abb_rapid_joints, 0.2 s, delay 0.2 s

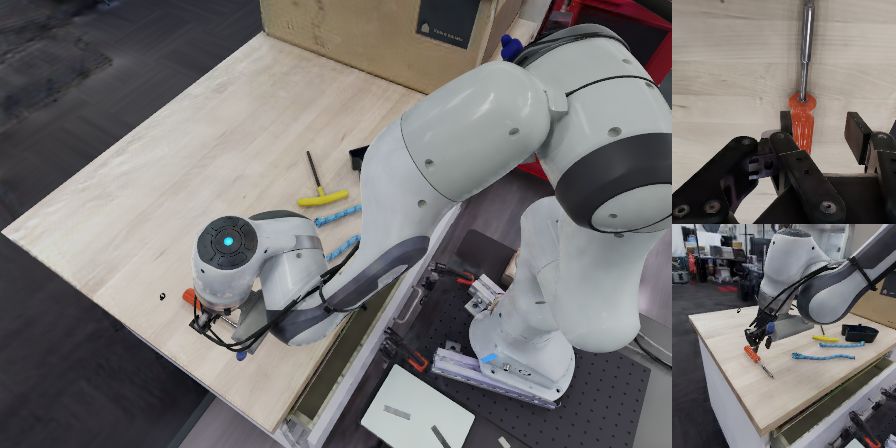R joints 38 8 -3 -131 -19 153 48, 496 326 91, 31 1 -95, -4 100 0, 44. Camera 132 472 841, 32 -47 -82, -83 -56 0
MoveAbsJ [38.4,8.3,-3.4,-131.0,-19.4,153.0,47.9], vmax, fine, tool0;
g_MoveTo 44.3;

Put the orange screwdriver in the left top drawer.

MoveAbsJ [44.2,1.3,-7.7,-142.5,-64.2,160.6,91.9], vmax, fine, tool0;
g_MoveTo 44.2;
